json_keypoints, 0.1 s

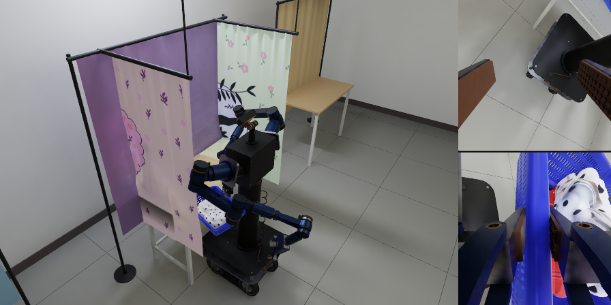R 44 122 94, -44 59 -68, 18 80 57, 17. L -416 332 103, 57 -4 -82, 49 -78 38, 75. Camera -1039 1511 1625, 51 -66 -55, -79 -61 0
{"right": {"points": [97.2, 51.6, 175.4, 40.6, 107.2, 83.5, 47.4, 137.0, 104.9]}, "left": {"points": [-484.2, 337.4, 201.2, -392.3, 295.1, 121.0, -438.8, 369.8, 84.8]}}

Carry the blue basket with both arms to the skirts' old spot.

{"right": {"points": [97.2, 51.5, 175.3, 42.2, 114.0, 88.4, 45.8, 130.0, 99.9]}, "left": {"points": [-479.2, 325.8, 200.0, -384.7, 286.2, 121.5, -433.2, 359.0, 84.0]}}
